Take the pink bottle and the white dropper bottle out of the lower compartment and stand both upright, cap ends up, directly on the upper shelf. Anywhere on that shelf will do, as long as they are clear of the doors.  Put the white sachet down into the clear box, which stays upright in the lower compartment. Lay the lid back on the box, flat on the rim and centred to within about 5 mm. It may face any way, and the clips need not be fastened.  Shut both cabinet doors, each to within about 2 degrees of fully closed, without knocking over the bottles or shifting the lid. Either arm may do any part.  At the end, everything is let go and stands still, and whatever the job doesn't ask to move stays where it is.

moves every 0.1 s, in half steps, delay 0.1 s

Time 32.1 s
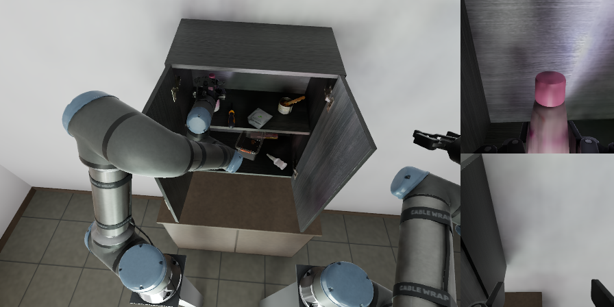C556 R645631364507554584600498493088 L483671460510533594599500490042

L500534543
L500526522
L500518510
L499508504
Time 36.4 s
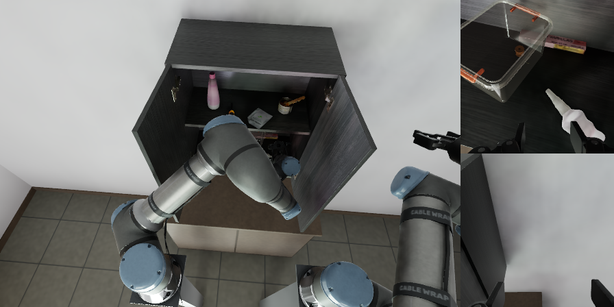C556 R645631364507554584600498493088 L560768430494580560598493519050

L542580549462492491500
L522548531477496494500
L511526516487498496500
L503514508494498499500
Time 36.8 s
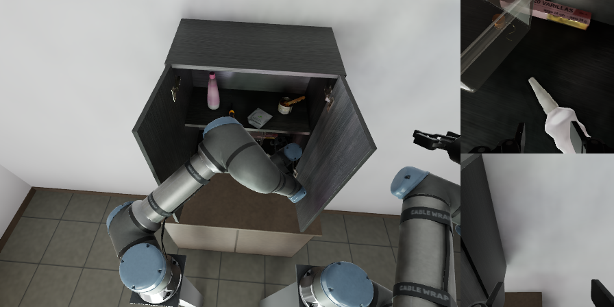C556 R645631364507554584600498493088 L567779437496589545597493524050

L501506504
L500504502
hold
hold
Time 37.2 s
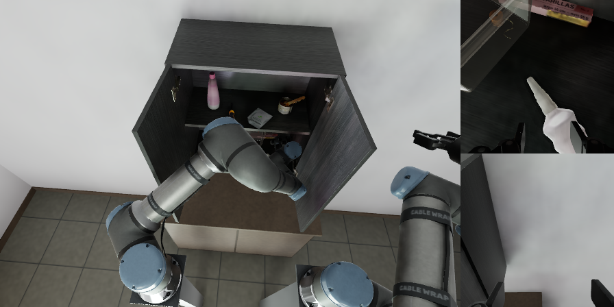C556 R645631364507554584600498493088 L567780437496590543597493524050

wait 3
L495506515
L492512532
L487526551500502500500
L484538566
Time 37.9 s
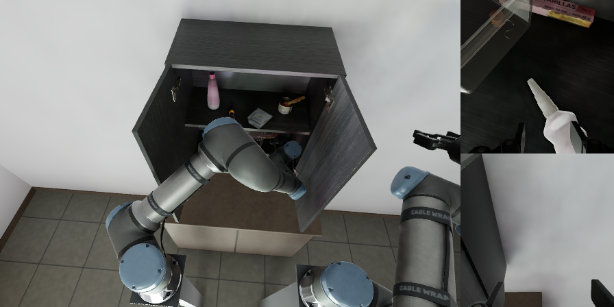C556 R645631364507554584600498493088 L566781439495590543597493525050

L486546557
L488548547
L492548532
L495546519
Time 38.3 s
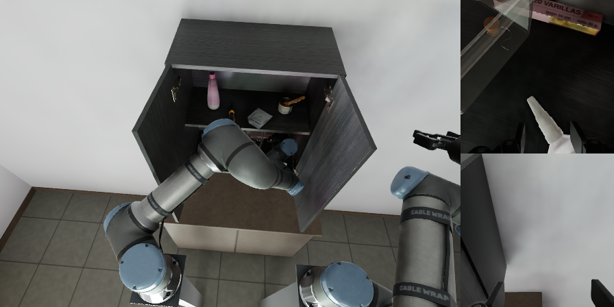C556 R645631364507554584600498493088 L565786445495590543597493524050

L498534511500502500460
L499522504500502500460
L500512502500502500460
L500504500
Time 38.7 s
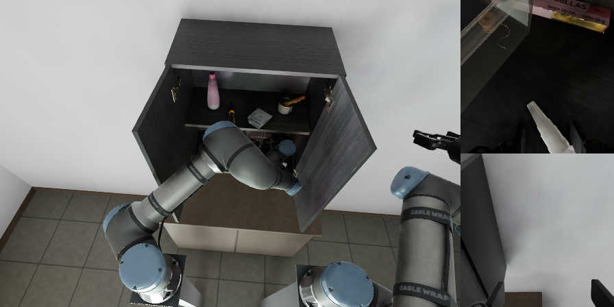C556 R645631364507554584600498493088 L564791447496590543597494524046

L502502500500502498460
L502500500500500498473
L500500500500500500476
L500500500500500500476
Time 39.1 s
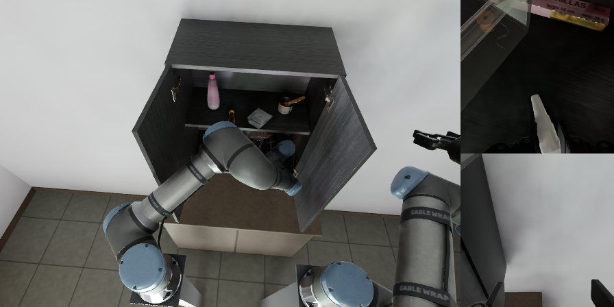C556 R645631364507554584600498493088 L564791447496590543597493523024

L500500500500500500476
L498482498502502502490
L495462497506502501490
L483424483523508506490
L472386470541514511490
L448356447560522518490
